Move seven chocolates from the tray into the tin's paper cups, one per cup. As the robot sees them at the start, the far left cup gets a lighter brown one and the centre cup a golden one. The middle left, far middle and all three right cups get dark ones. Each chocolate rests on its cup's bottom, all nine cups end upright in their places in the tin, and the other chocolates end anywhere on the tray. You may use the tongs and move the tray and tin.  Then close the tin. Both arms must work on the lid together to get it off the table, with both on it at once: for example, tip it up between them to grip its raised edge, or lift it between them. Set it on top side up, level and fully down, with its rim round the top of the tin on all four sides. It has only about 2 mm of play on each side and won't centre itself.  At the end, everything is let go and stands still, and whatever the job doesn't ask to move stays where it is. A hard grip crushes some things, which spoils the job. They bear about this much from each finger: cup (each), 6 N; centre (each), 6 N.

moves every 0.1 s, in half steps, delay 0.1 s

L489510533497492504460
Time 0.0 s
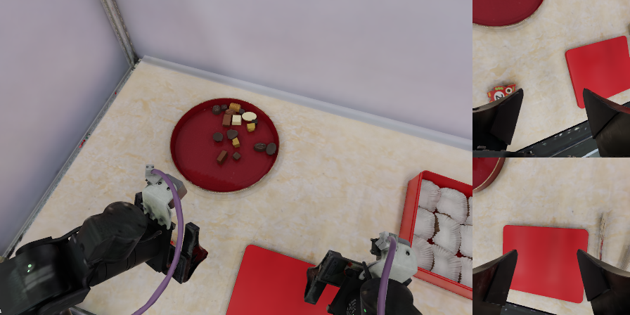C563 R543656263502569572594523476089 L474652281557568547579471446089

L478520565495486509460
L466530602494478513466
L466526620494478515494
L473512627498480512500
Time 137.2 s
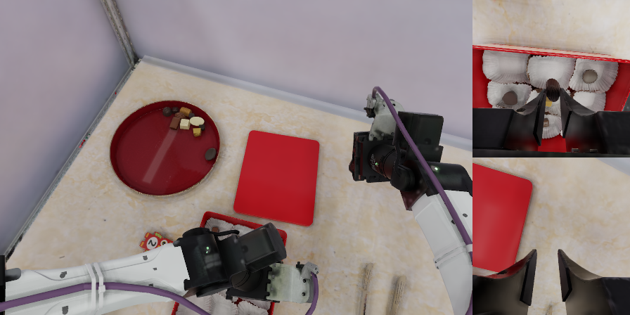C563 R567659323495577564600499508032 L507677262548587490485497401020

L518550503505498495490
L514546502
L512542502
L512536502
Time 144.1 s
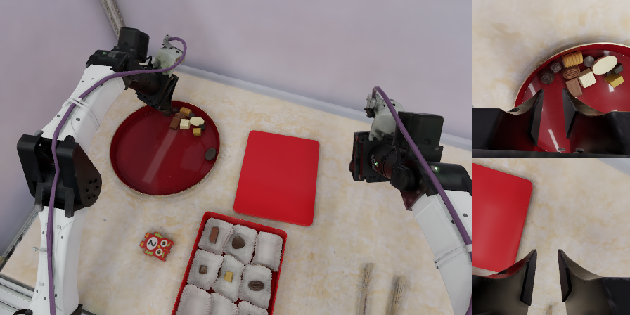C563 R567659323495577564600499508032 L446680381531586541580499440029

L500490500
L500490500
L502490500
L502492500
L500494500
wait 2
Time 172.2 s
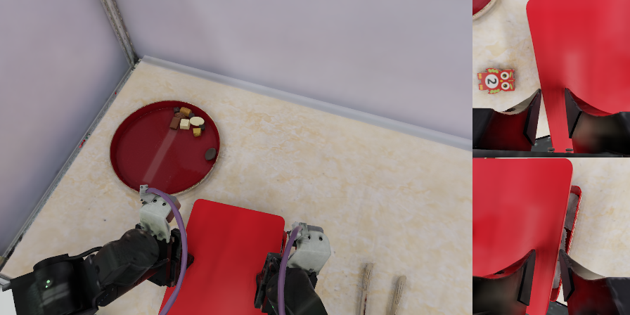C563 R513660263484573566596527494035 L470663275547572551587470462035

R460450512522510526500 L524464487502496474500
R461448516522510526500 L524462491502496474500
R463446519522510526500 L525462494504496474500
R462446521522510526500 L527462494504496472500
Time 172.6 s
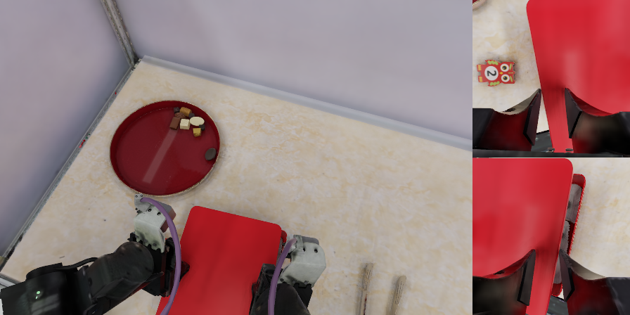C563 R511661259485573567596527493035 L468664272547572551587470461035

R464446521522510526500 L527462494504496472500
R464446523522510528500 L529462496504496472500
R467444529522510528500 L530460503504496474500
R471442534522508528500 L533460507502496474500
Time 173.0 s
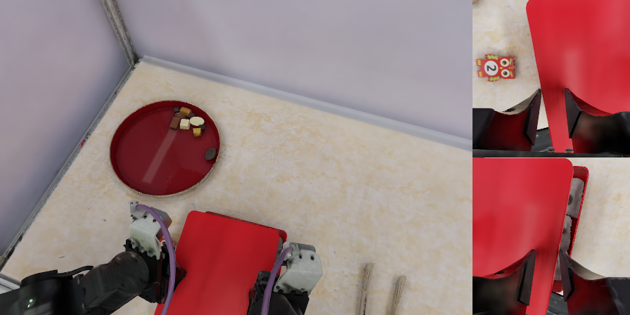C563 R509661256485573567596526493035 L467664269547572551587470461035

R472442536522508526500 L535460511502494474500
R472442538524508526500 L535460511502496474500
R472442538524508526500 L535460511502496474500
R472442538524508526500 L535458511504496474500
R472442538524508526500 L535460511504496474500
R472442538524508526500 L535460511504496474500
R477452547525508522500 L545464511501500468500
R482460554528508518500 L555470510501506464500
R482460554528508518500 L555470508502506462500
R485462558528508516500 L557470513502506462500
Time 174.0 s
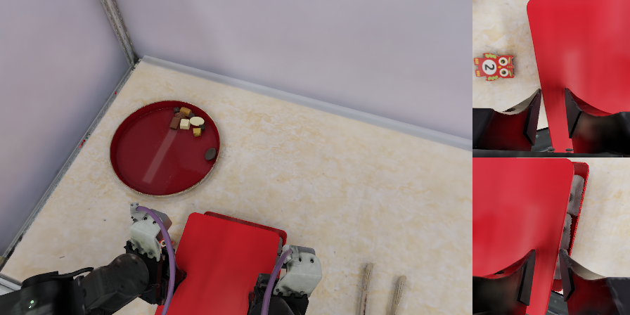C563 R510663256485573566596526493035 L468667269549572550586469461035

R487460561528508514500 L556468517503506464500
R488460563530510515500 L556466519503506464500
R489458561528510516500 L556464517505506466500
R489460559528510516500 L556462517505506466500
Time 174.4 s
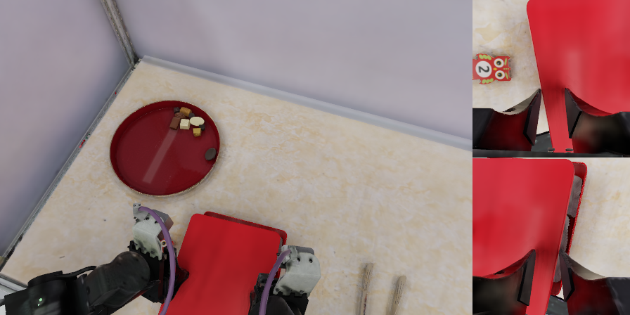C563 R510664256486573567597524494035 L468669270550571549586466461035

R491460559528510514500 L556464517507506467500
R491462559528510514500 L554466516507506465500
R491462559528508514500 L554466516507506467500
R489458557528508516500 L552460516507506467500
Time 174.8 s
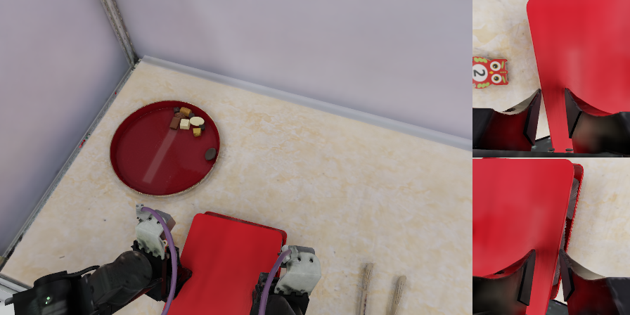C563 R512666257488573568597522494035 L470672270552569549585464461035

R485454556528508516500 L550454516507506469500
R484452554526508516500 L547452513504506470500
R484452552526508518500 L547450511504506470500
R482452552526508518500 L547450511504506470500
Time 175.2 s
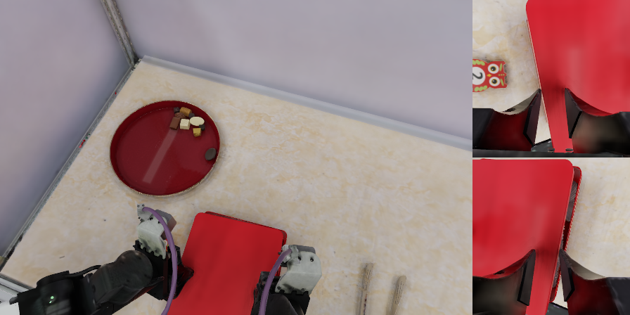C563 R512666258488572568597522494035 L470672271553569550584463461035

R482452552526508518500 L545450511504506470500
R482452550526508518500 L545450511506506471500
R482452550526508518500 L545450511506506471500
R481460548524508518500 L545458513504506470500
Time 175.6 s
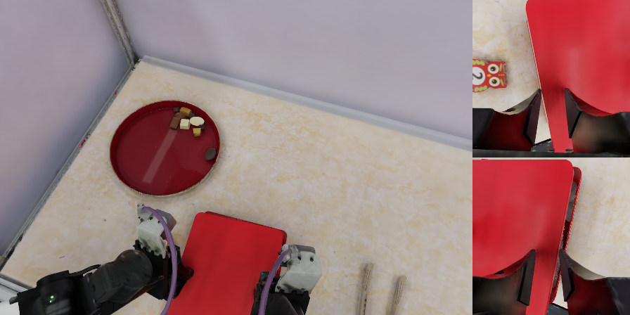C563 R512666258488572569598521494035 L470672271553569550584463461035

R479466545524508516500 L544464515505506468500
R479472547524506514500 L546468517505506468500
R479476547524506514500 L546470519505506468500
R476470551520504517500 L549462526505506468500
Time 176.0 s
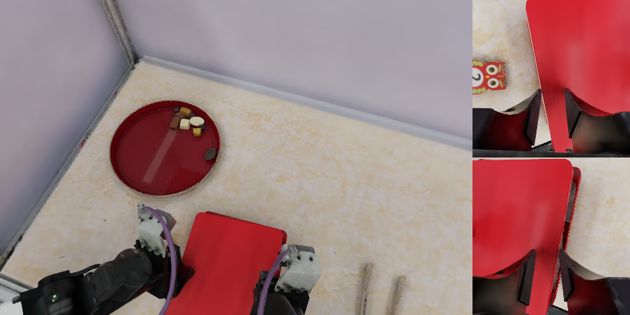C563 R513668259490572569598520494035 L471674272554568549584461461035

R472462554517500523500 L550456528503506470500
R473458561515500524500 L552458528500508472500
R474454565516500527500 L551460526500510474500
R481444560520500527500 L553454526503506478500
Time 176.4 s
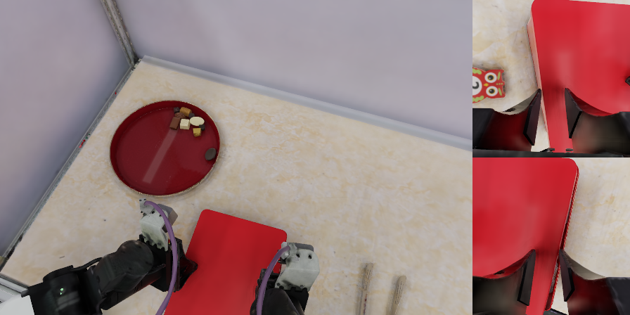C563 R514671260490574567598520492035 L472675275556567549583459463035

R486438551522500528500 L553450524509502481500
R489438545524500528500 L558448519509502483500
R494440542524500528500 L560448515509502481500
R490450539526500530500 L556450517509500483500
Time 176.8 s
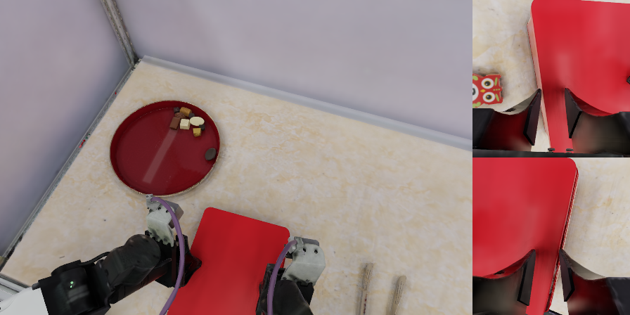C563 R516670260489574566597522492035 L475675276555568548583460462035

R486456542525500532500 L550450518510500485500
R481458544525500532500 L546452519510498487500
R479458543525500532500 L542454518510498487500
R477456543527500534500 L540456518510498489500
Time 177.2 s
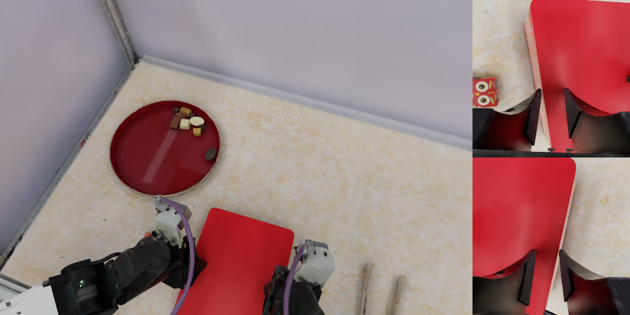C563 R518673260486574566596526491035 L477675276553569549584463460035

R475456545527500534500 L537456520507498491500
R475456545525500532500 L538458518507498491500
R473456542524498530500 L536456518508500487500
R472456540522498526500 L536456516506500485500
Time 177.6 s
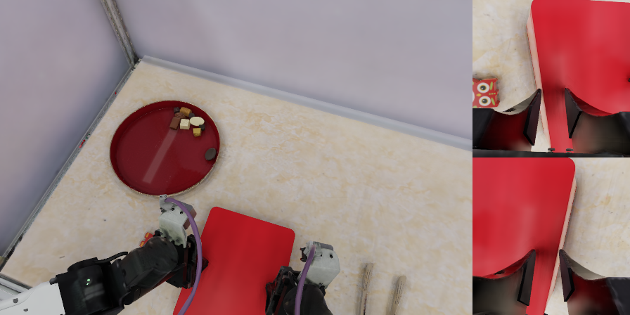C563 R519674261483571568595531491035 L477676276550571550586467461035

R472454536520498525500 L536456514507502483500
R472454536521498523500 L536456514507502483500
R472454536521498523500 L536456514507502483500
R472454536521498523500 L536456514507502483500
R473454534519498523500 L536456514507502483500
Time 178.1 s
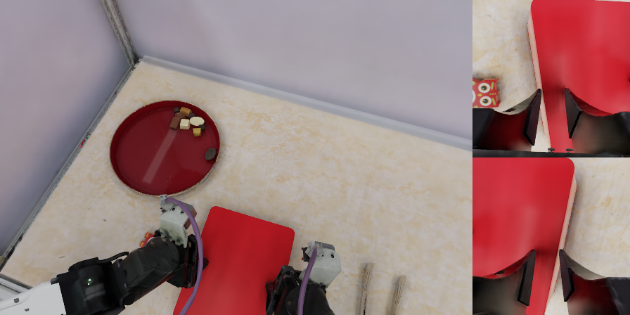C563 R519674261483571569594532491035 L477676276550571550586467461035

R473454534519498523500 L537456512505502483500
R480464527517498521540 L527464510504502484540
R487474520516498517540 L517474509504502486540
R502486512513502510540 L504486511503500490540
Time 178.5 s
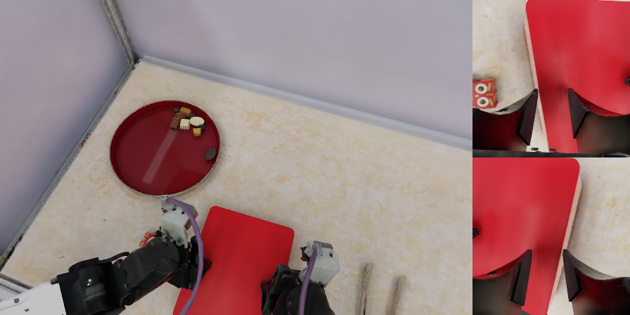C563 R515672262474567569592539496074 L480674275555568547582463457074

R536510501505510497516 L475504518506492501515
R545510499501512492511 L465508519505490505511
R555510498502514488500 L453514519504488511500
R560486505502516486500 L452492523506486513500
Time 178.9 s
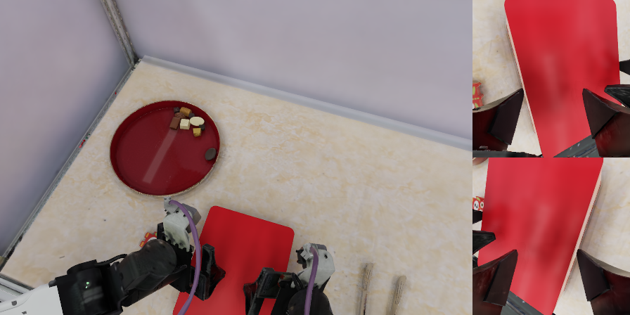C563 R513672260469566568590543500089 L482673273560566545579459455088

R562468505502518486500 L449476527506486513500
R564438504502518484500 L444448524506486515500
R564412506502520484500 L443418526504486515500
R568396492502522486500 L431408512504486511500
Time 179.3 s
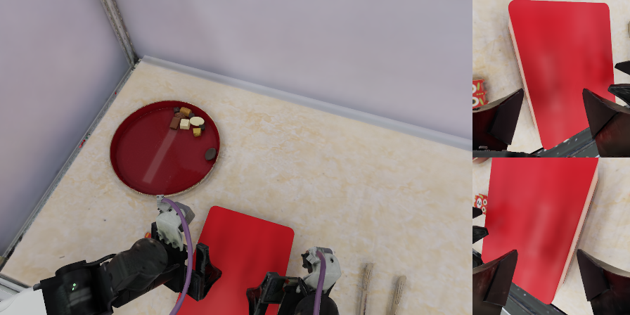C563 R515665258468566568590543500089 L480665273562564546578456456088

R575404473500524488500 L415420497501486508500
R573448471496524485500 L414468493498486516500
R565486482493522483500 L427502499497486520500
R559508499493522483500 L446524510496486524500
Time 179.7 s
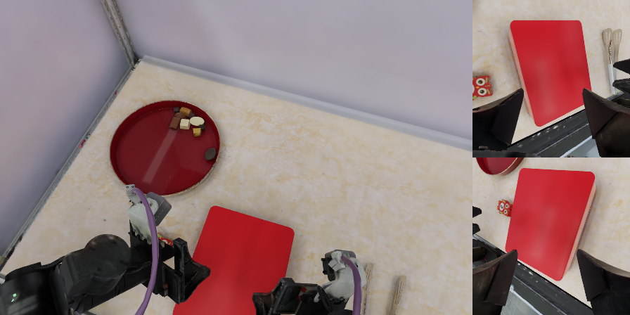C563 R517652254467563570589546500089 L476651271566559547575452455088

R553512510494522483500 L455528515499484522500
R550502516500522484500 L461520520501484520500
R548498519502522486500 L462516523501484518500
R544496519504520486500 L466512521502486516500
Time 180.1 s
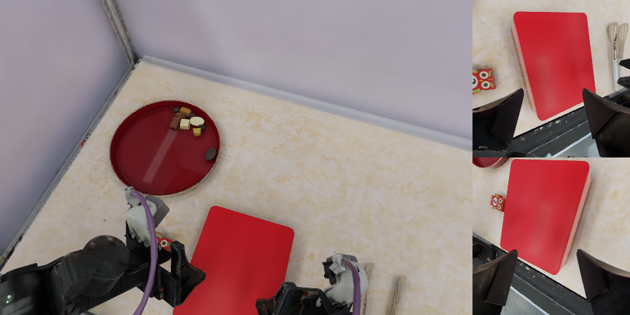C563 R519654252470567568590543497089 L473654270562564545578455457088

R536494518504518488500 L473506520504488511500
R526496514503512490500 L482502513505492507500
R517498509503508494500 L491500509503496505500
R509500505 L495498505
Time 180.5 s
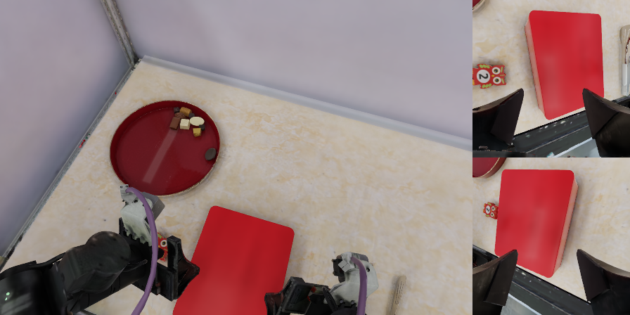C563 R523653254478568570592539491089 L470655272556567548582459461088

R504502503 L499496504
L502496500
L504498501
L504498499
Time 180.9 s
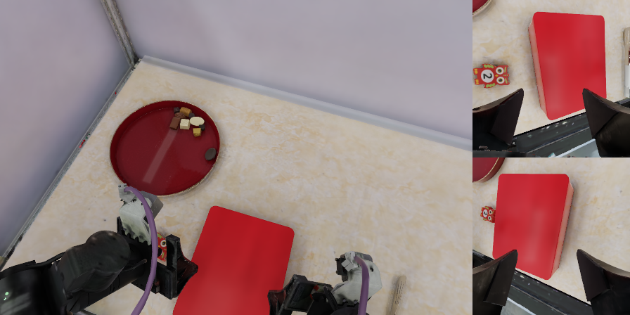C563 R524653255480567571592538490089 L469655273555567549583460461088

L504498499
L504498499
L504498499
L504498499
L504498499
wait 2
R498502498
R499504496
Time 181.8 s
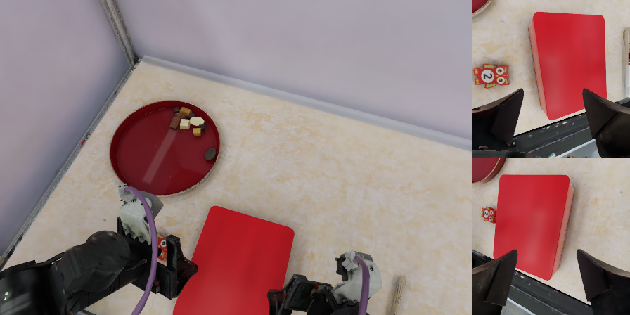C563 R524653255479567571592538491089 L469655273555567549583460461088

R499504496
R499504496
R501504496
R500504498
hold
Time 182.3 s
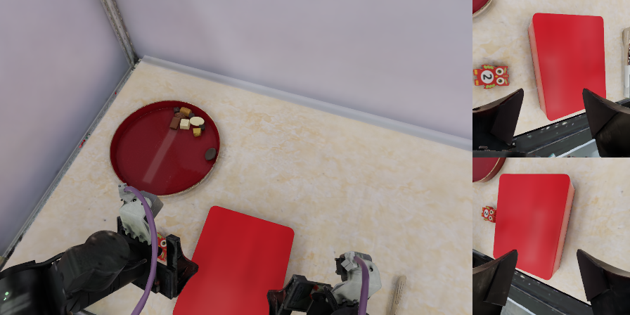C563 R523653255479567571592538491089 L469655273556567550583460461088

hold
hold
hold
hold
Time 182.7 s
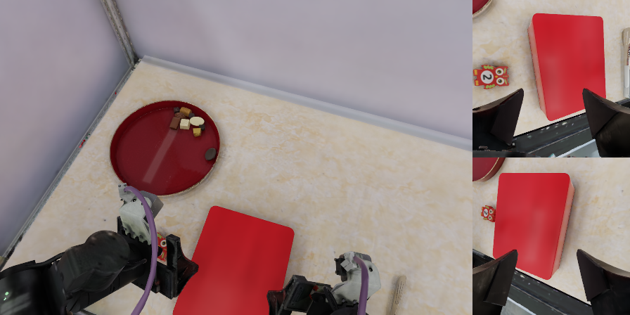C563 R523653255479567571592538491089 L469655273556567550583460461088

hold
hold
hold
hold
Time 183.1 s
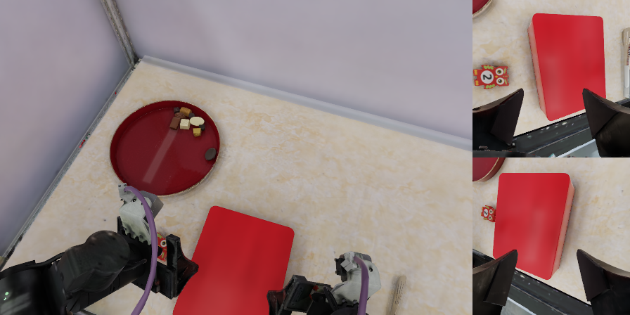C563 R523653255479567571592539491089 L469655273556567550583460461088

done
